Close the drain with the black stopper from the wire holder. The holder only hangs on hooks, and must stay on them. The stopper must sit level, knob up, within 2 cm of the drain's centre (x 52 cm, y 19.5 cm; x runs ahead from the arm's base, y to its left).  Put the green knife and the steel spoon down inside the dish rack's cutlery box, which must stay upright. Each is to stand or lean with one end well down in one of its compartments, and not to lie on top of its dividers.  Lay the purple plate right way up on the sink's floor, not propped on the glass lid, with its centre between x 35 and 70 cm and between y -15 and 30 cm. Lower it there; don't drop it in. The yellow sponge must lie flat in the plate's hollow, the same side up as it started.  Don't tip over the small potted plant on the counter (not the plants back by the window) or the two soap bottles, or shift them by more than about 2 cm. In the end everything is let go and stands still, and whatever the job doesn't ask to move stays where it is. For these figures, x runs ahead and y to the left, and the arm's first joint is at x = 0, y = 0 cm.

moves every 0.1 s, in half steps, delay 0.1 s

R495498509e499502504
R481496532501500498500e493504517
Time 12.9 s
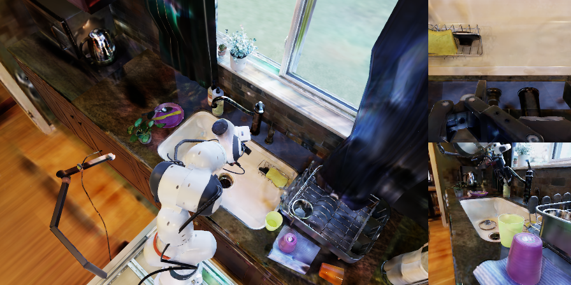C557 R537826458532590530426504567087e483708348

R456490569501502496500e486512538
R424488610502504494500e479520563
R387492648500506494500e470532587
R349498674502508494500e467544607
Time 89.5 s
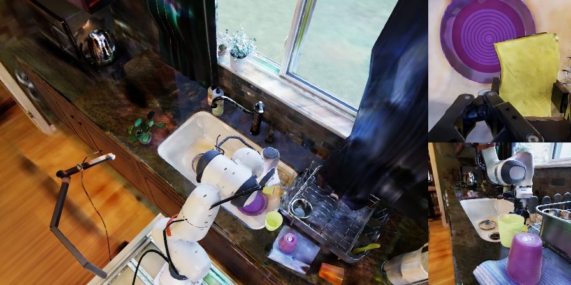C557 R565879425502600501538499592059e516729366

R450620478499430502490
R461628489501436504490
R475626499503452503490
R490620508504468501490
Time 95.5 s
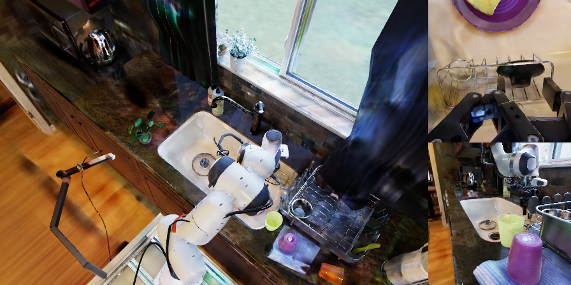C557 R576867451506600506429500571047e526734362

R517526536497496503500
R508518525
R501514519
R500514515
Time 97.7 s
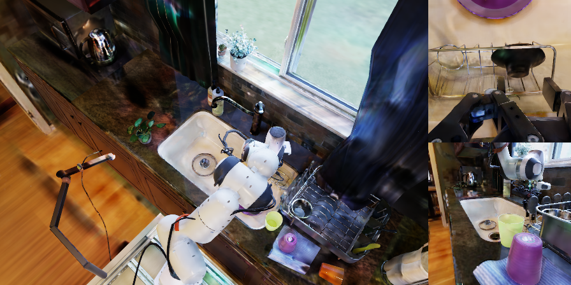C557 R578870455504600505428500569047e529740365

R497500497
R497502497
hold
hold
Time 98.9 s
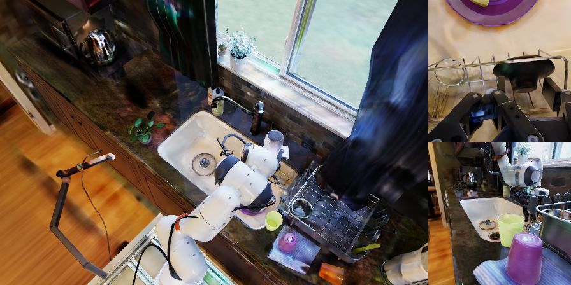C557 R578880454505600503433501574047e530744369

R515532523
R513524522
R513518522
R511516522
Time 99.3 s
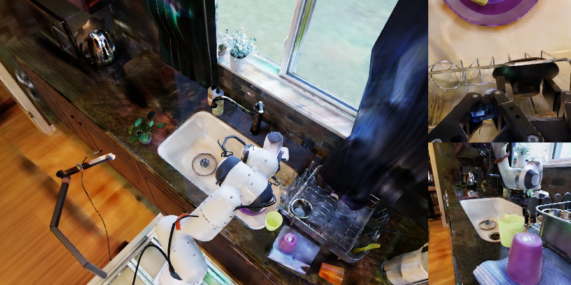C557 R578882454505600503433501575047e530746369

R511516522
R509516519
R508516517
R507512512
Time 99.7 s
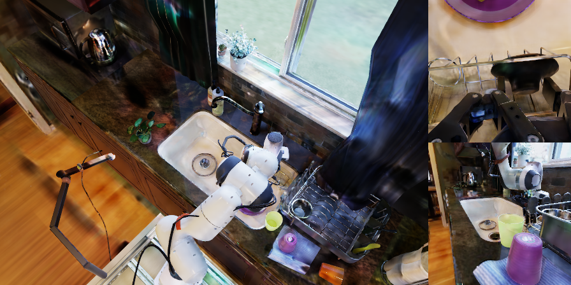C557 R579883456505600504433500574047e531748370

R504508507
R501502504
hold
R498494499
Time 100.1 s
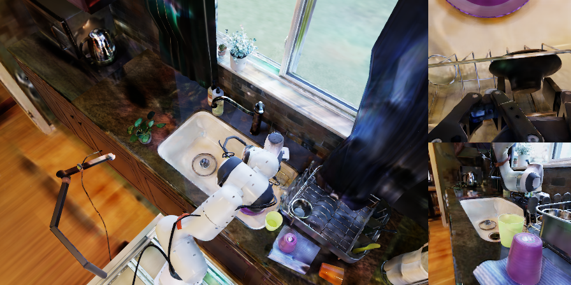C557 R580885457505600505433500574047e531749370

R496494499
R497496497
R497496497
R497496497
R497496497
R497496497
R497496495
R497496495
R497496495
R497496495
R497498495
R498498493
R497500495
R499500496
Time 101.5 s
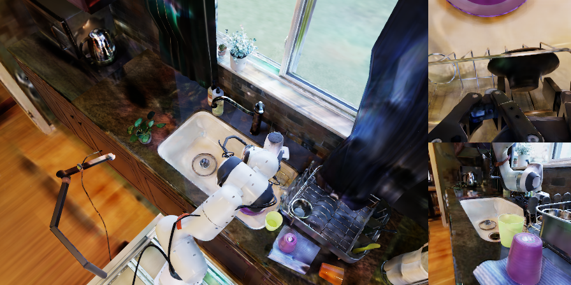C557 R579884457505600505433500574047e531749370

hold
R501500498499500502460
R501500498499500502460
R501500498499500502460
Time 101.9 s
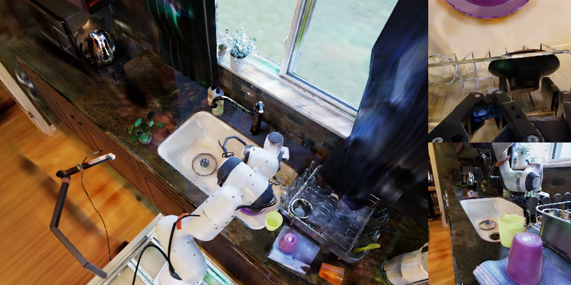C557 R579884457505600505433500574035e531749370

R501500498498500499464
R498500499498500499466
R498500499498500499466
R498500499498500499466
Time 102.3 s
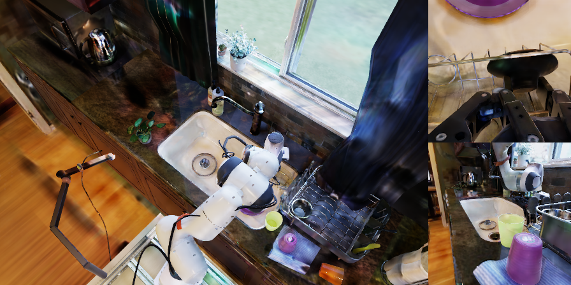C557 R579884457505600505433500575034e531749370

hold
R500500500498500501490
R499500502495500503490
R499498502495500505490
R501500504494500507490
R500502506496500507490
R500504506495500509490
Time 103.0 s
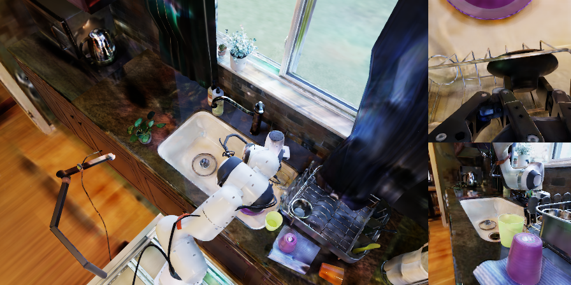C557 R580882456504600501434502575034e531749370

R502506509497500510490
R501506511497498512490
R501500511497498512490
R501494511499498512490
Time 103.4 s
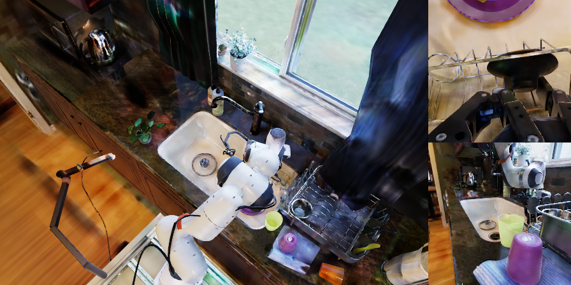C557 R580881456502600498434503575034e531749370

R500482508499498510490
R498474508502498509490
R495462505504500507490
R493448502507500504490
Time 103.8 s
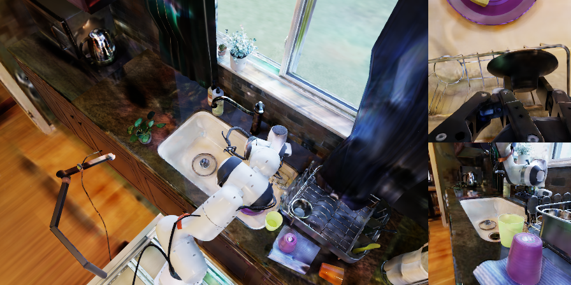C557 R579878456499600495434503575034e531748370

R482422499510500501490
R469402492511502497490
R428414505512504493490
R393434521515506492490
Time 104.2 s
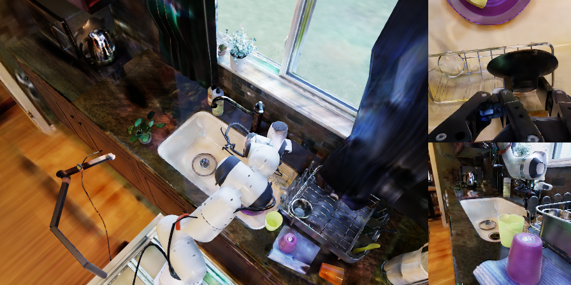C557 R576868457501600497434503575034e528742368

R357476544518508488490
R339508558518508486490
R358560563516508486490
R385600564516506488490
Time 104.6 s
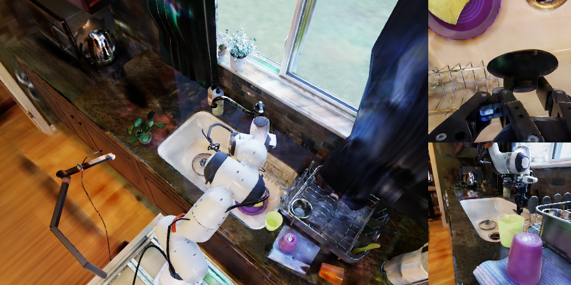C557 R550868465507600502437502577034e519736371

R441636556513506489490
R481664555512504493490
R506664547511502497490
R516656548513502497490
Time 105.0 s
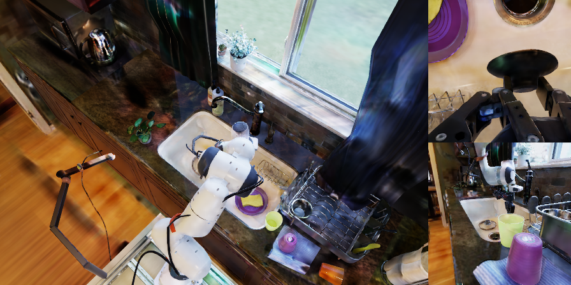C557 R542885467510599503438503578034e517743379

R516620542513502497490
R508590538511500497490
R507552535509500496490
R508526533509500496490
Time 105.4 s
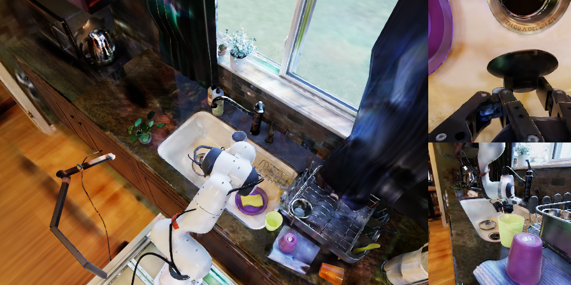C557 R542900468509599504439503579034e519753385

R510512532509500496490
R513508528509500496490
R512508526509498498490
R510510524509498498490
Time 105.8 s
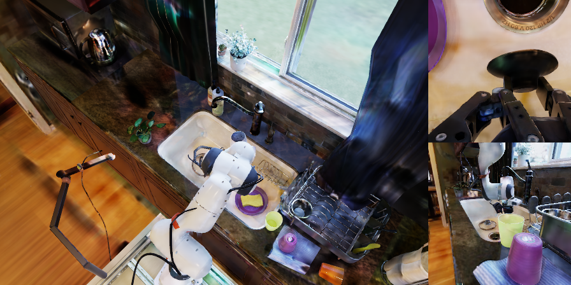C557 R543900470510599506439502579034e519755386

R507510521509498498490
R505510514
R502508507
R499502504
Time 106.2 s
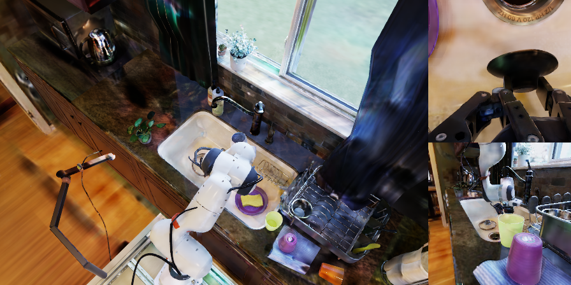C557 R544902472511599509438500579034e519757387

hold
R500496500
R501496498
R501498496
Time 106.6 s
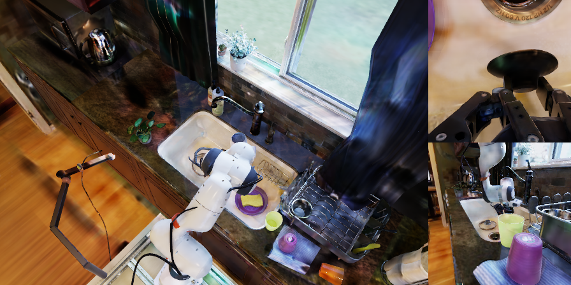C557 R544902472511599509438500579034e519757387

R499498496
R499498496
R499498496
R499498496
R499498496
R499498496
R499498496
R499498496
R499498496
R499498498
R499498498
R499496498
R501496498
R495504495
R488512491
R481522485
R476530481
R470534479
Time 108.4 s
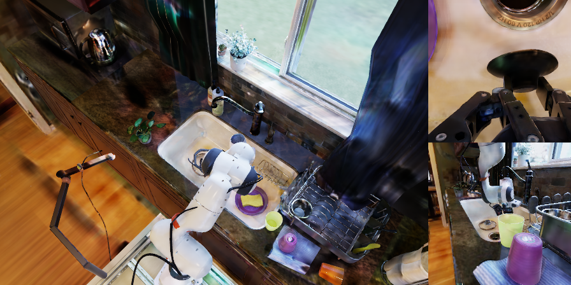C557 R542904470511599508438500579034e518757387

R468536481
R465536482500500500490
R467538485
R469540485497500503490
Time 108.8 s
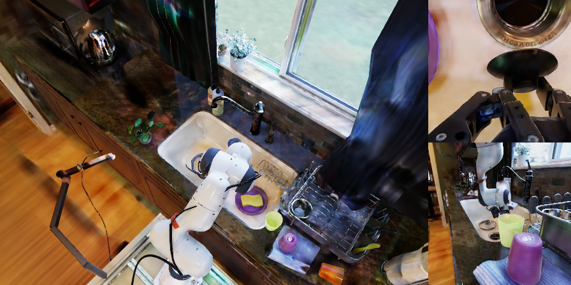C557 R538907466511599508439500579034e517757388

R465548482496500505490
R469552485496500507490
R473556486496500507490
R475558491495500509490
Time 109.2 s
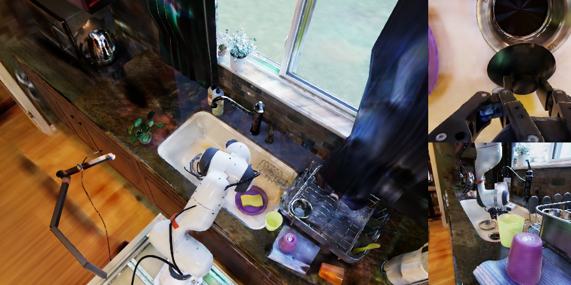C557 R535909464510599507438501579034e516758389

R479558494495500509490
R484554498496500507490
R489550503496500507490
R490548506496500507490
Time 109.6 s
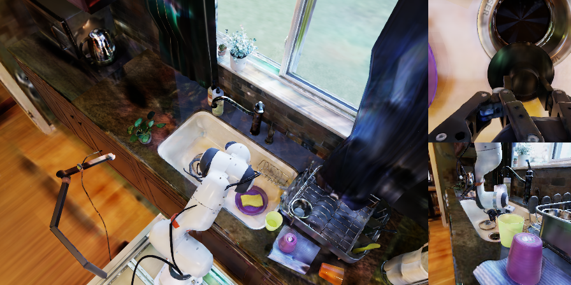C557 R534912463509599506438501579033e516759389

R490550506496500507490
R490550506496500507490
R490550506496500507490
R490550506496500507490
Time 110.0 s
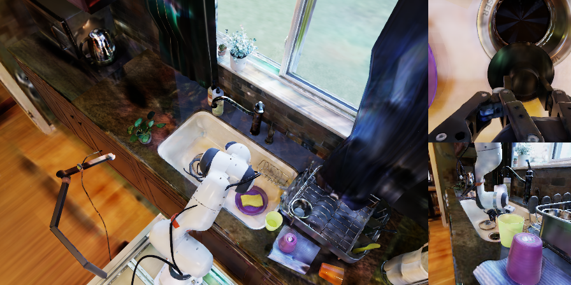C557 R534912463508599506439500579033e517759389

R490550506496500507490
R490550506496500507490
R490550506496500507490
R490550506496500507490
R490550506496500507490
R495514503497500503490
R500480500500500500490
R493474496499500502490
R486468492497500503490
R465474478496500507490
R445484466494500509490
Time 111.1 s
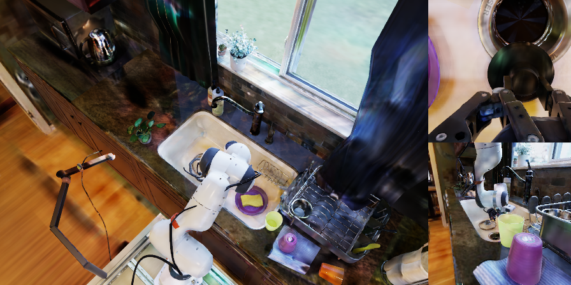C557 R532909462508600506438500579033e516756388

R436494460494502509490
R436500460496502507490
R452502472
R465504484
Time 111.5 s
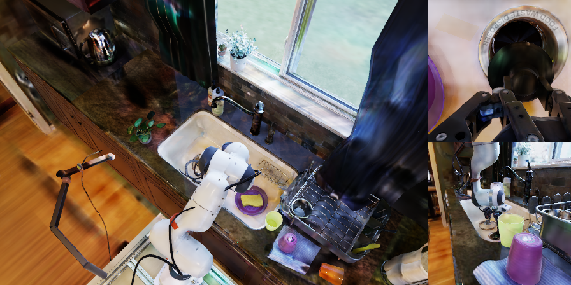C557 R524909456504600504439500579033e515754387

R481502495
R491500502
R498498506
R500498506
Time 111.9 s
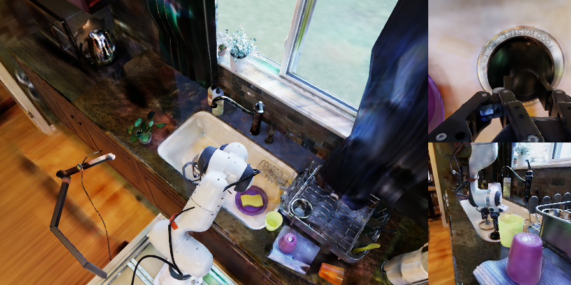C557 R522910455504600504439499579033e515753387

R500498506
R499500504
hold
hold
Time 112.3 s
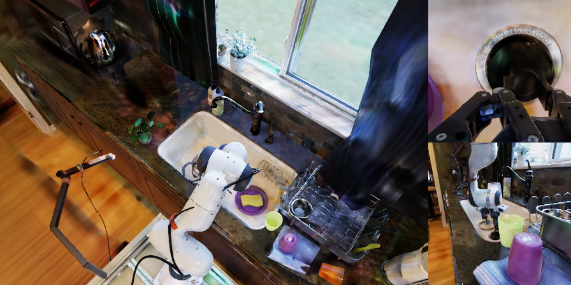C557 R522909456504600504439499579033e514753388

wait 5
R499508502
R500516500
R500528500
R498540501
R498550501
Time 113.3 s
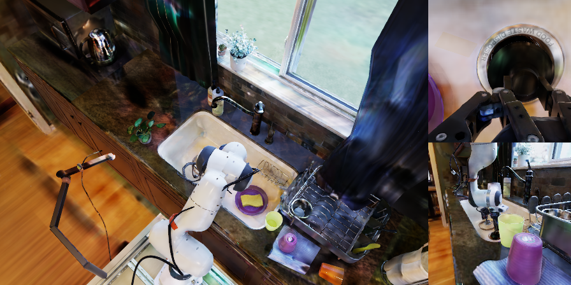C557 R523911455505600504439500579033e514754388

R496556505
R498556508
R500554508
R502552509500506500490
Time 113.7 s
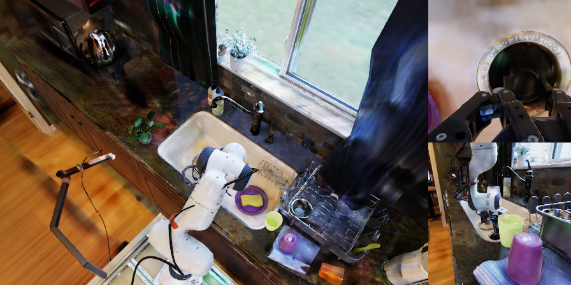C557 R522917454504600504439500579033e514758390

R502548509500512500490
R503542513500524500490
R504538516500532500490
R505532518500542500490
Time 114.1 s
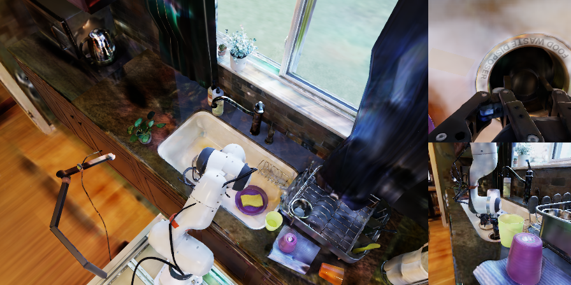C557 R522920454505600503446500584033e513761392

R504528518500550500490
R502526509499554502490
R502526501499556502490
R504528495499554502490
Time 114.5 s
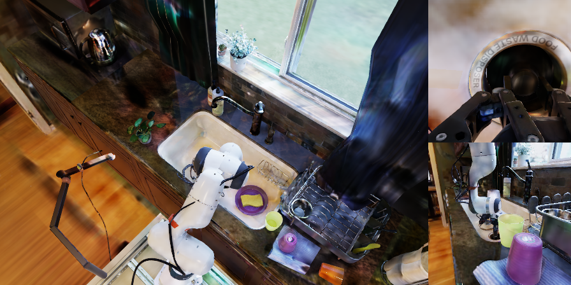C557 R522921455506600502472499596033e510762394

R503528490500552500490
R500526494500536500490
R502522494498522499490
R502522494498516501490
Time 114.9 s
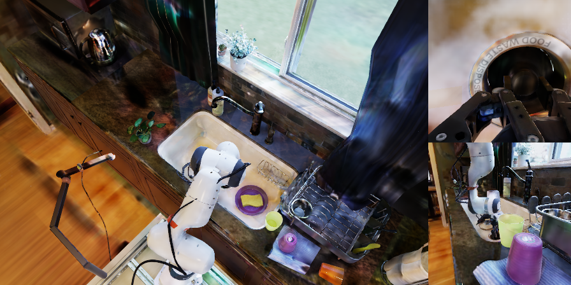C557 R522922455507600502485499599033e508762395

R502522494499512504490
R502522494499510504490
R502522494499510504490
R502522494499510504490
R502522494499510504490
R501512498499504502514
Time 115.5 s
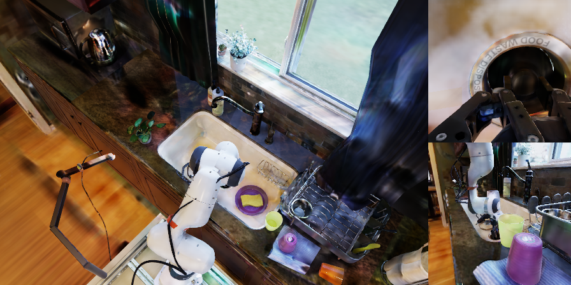C557 R522922455507600502486499599033e507762395

R500500500500500500507
R500500500500500500507
hold
R497484497
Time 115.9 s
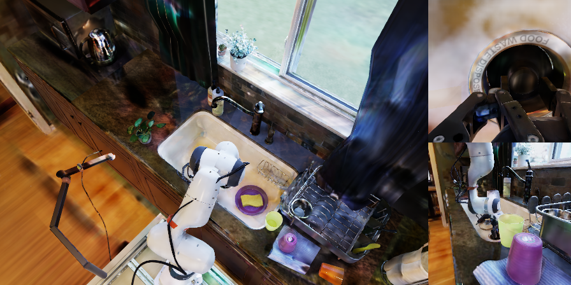C557 R523921455507600502486499599040e507762395

R497468497
R497448495
R494432492
R493412488495500503511
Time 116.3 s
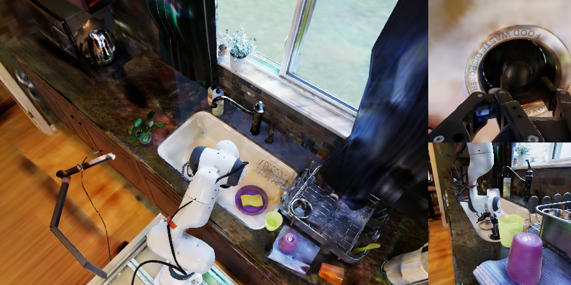C557 R524916457508600504486497599040e507758394

R490396483495500503511
R489370478493500504521
R490348475493500504513
R491336473493500504524
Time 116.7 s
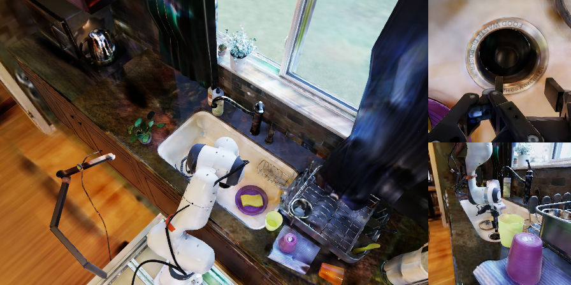C557 R523901458509599505487496599060e505746388

R491332471493498504516
R490350468493498504517
R490370468493498504509
R490406468492498506511
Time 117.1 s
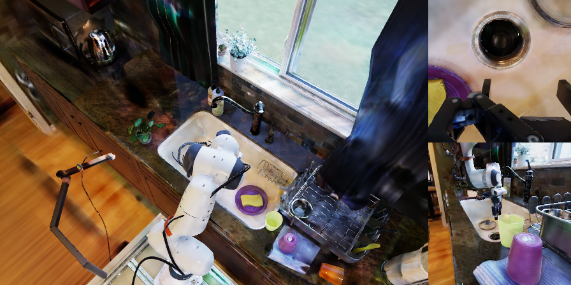C557 R523876458510599505487497599084e503730376

R491432473492496506500
R492464475492496506500
R493484479494496507500
R492496483495498505500
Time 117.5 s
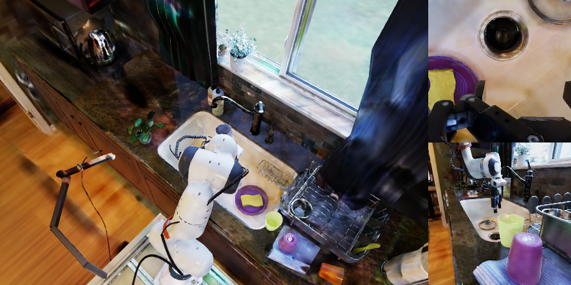C557 R523869457509599504487497599087e502725372

R494500486495498505500
R492500490495498505500
R494498490495498505500
R496498493496498505500
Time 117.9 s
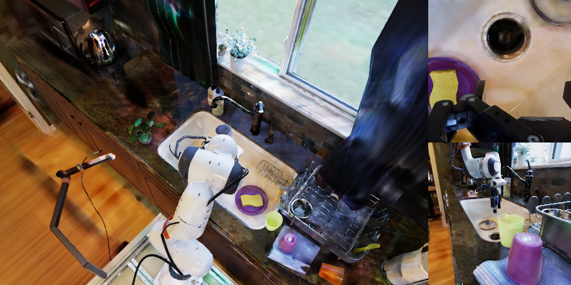C557 R522870455508600502487499599087e502725371

R499496496
hold
hold
hold
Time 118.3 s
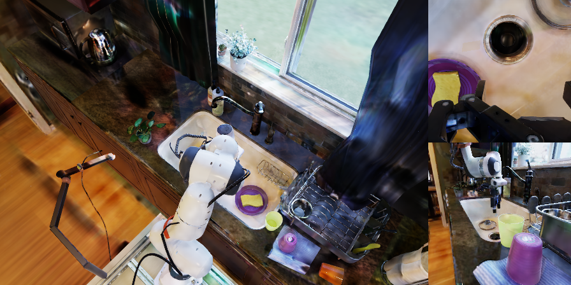C557 R523869455507600502486499599087e503724370

hold
hold
hold
hold
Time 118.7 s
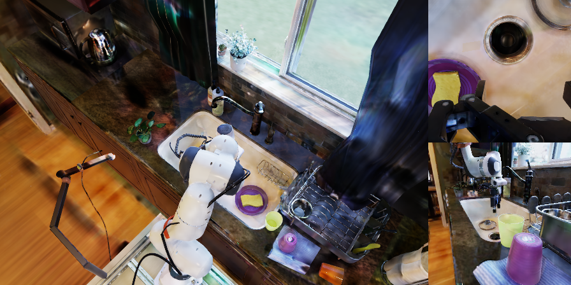C557 R522869455507600502486499599087e503724370

hold
hold
hold
hold
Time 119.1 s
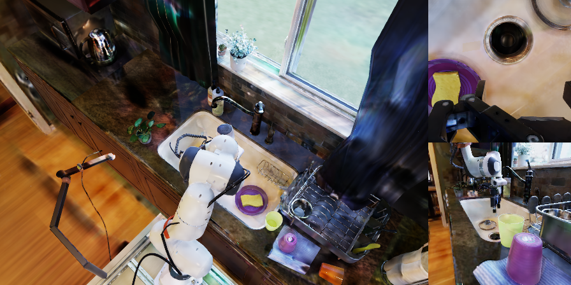C557 R522869455507600502486499599087e503724370

hold
hold
hold
hold
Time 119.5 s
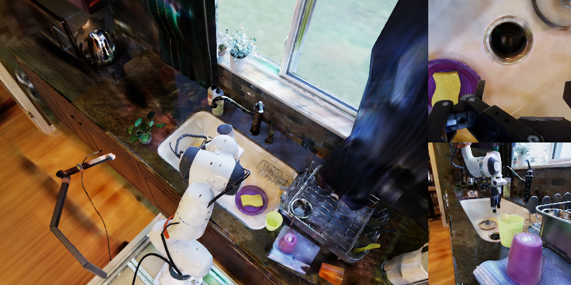C557 R522869455507600502486499599087e503724370

done
